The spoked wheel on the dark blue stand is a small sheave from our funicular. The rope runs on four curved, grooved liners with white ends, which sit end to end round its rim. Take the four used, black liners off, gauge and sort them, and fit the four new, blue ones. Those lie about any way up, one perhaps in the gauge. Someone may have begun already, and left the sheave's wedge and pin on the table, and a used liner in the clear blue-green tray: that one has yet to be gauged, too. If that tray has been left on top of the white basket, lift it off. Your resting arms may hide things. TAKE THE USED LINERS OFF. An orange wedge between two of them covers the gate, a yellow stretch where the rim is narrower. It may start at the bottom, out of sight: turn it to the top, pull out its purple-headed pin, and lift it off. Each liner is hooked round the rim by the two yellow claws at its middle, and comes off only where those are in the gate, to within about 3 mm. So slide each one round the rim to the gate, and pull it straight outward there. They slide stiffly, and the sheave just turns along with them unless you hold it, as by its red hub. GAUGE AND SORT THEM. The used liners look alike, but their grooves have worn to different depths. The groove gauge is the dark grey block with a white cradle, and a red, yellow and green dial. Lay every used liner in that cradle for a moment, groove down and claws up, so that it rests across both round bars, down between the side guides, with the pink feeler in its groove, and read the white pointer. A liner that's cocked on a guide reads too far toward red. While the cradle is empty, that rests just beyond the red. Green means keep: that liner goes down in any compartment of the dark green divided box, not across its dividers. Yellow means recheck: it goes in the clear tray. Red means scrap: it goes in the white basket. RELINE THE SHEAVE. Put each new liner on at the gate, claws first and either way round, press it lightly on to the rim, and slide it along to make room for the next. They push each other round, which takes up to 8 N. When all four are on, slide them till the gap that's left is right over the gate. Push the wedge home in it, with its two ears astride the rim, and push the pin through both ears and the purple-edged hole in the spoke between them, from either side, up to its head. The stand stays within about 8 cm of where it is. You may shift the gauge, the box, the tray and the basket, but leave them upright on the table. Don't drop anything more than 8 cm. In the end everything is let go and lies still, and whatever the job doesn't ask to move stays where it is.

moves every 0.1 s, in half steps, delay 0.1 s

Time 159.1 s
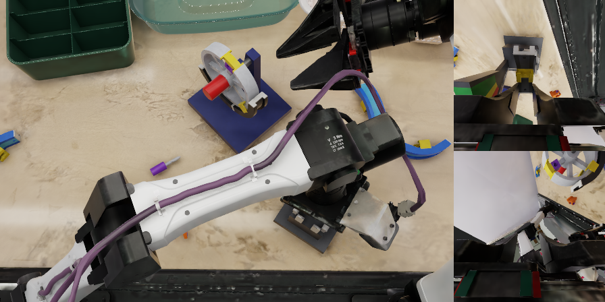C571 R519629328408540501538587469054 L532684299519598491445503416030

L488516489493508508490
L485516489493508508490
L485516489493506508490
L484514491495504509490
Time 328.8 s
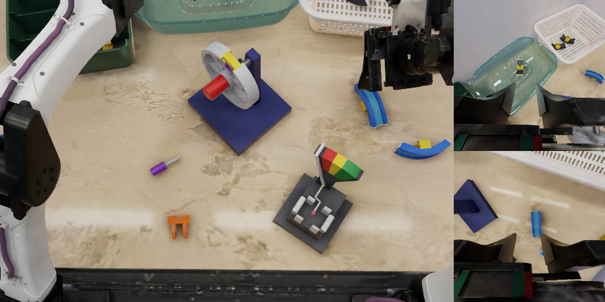C571 R568689353476586545597516520060 L492661396560541569575500434048

R519506511518490476500 L504432454511504493500
R514506508515492478500 L502442448509504492500
R513512498511492481500 L500444433509504492500
R510508499509494484500 L502446448509504492500
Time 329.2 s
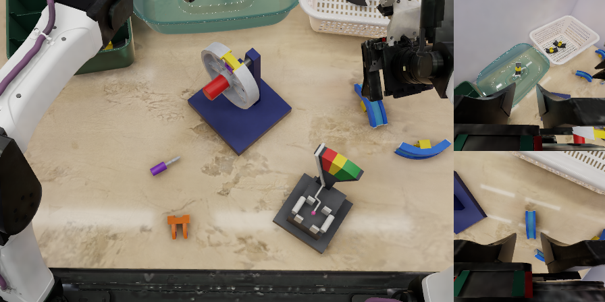C571 R570693352482586548597507525060 L492652388562537569574501433048

R506500501510494487500 L501432447515504490500
R505490507510496490500 L501432443515504490500
R502488508509496492500 L497444429512504491500
R501488505507496492500 L502454445509504492500
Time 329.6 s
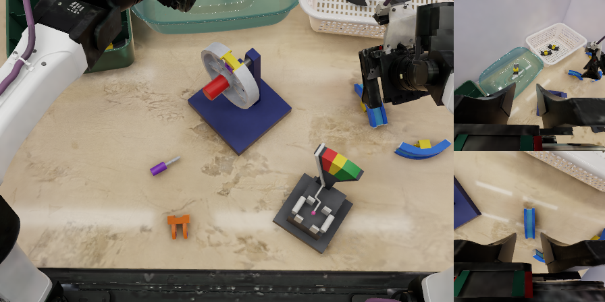C571 R571695351484587547596504526060 L491644379564531570573502432048

R501488505507498492500 L501452443513504489500
R501488505507498492500 L498458439516502488500
R501488505507498492500 L496468424513504489500
R501488505506498494500 L498468443512502491500
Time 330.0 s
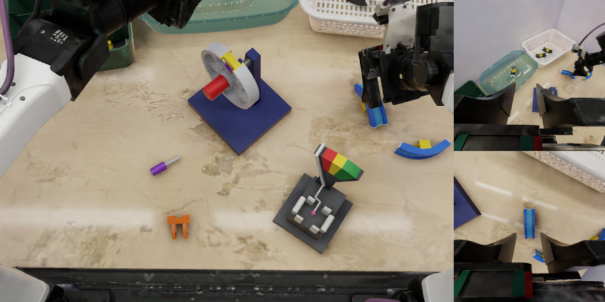C571 R571695351484587548596503527060 L491638371566526570572503431048

R501490505506498494500 L498462443516502488500
R502492504505498496500 L494474439517502487500
R502496504 L491494423514502487500
L491498416518504485500
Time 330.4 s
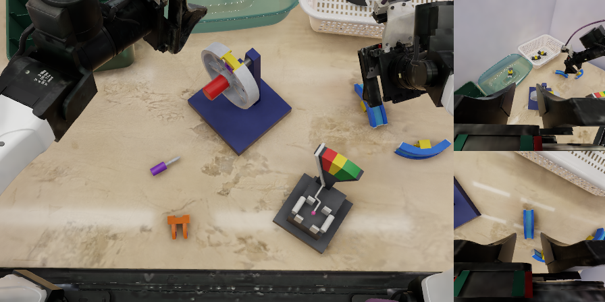C571 R571694352486586549596500527060 L490634359569518570570505429048

L491494419522504482500
L491500428522502482500
L492516438522502482500
L494530443522502482500
